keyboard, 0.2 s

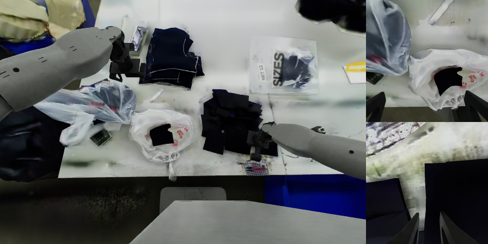R 348 920 228, 0 100 1, -96 -1 28, 23. L -219 642 436, 1 100 1, 100 -1 -1, 89. Base. Head 0 69. Camera 955, -1 93 36, 100 1 0

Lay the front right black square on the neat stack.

R> d1 f5
